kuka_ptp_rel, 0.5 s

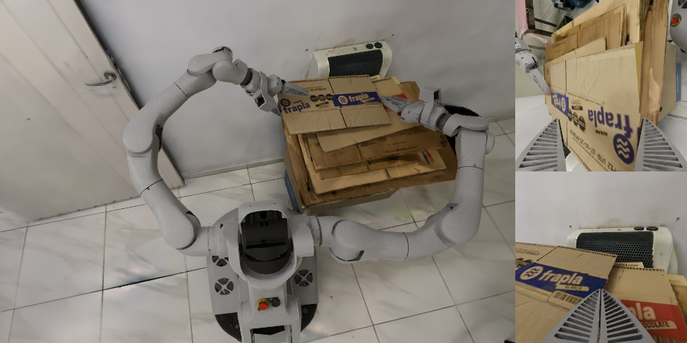R joints -153 -79 117 -78 73 -35 54, 524 -537 884, 81 42 -42, 41 -90 -11, 0. L joints -64 32 92 -84 -26 -30 -58, 496 -159 925, 8 -72 -69, -6 69 -73, 120. Camera -195 30 1735, 46 -3 -89, -8 -100 -1

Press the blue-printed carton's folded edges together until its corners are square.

R: PTP_REL {A1 0.02, A2 -0.06, A3 -0.01, A4 -0.01, A5 0.09, A6 -0.01, A7 -0.13}
L: PTP_REL {A1 -0.10, A2 -0.36, A3 0.19, A4 0.57, A5 -0.38, A6 -0.28, A7 -0.12}
